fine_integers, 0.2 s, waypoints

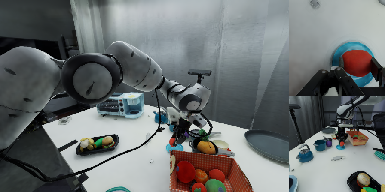R 660 -131 66, -16 35 -93, 78 62 10, 48. Camera 144 -400 515, 71 65 -29, 66 -75 -7
66016,-13084,6608,-11963,-25586,-3624,4764

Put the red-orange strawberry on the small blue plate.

66558,-13113,4968,-12487,-25536,-3371,721
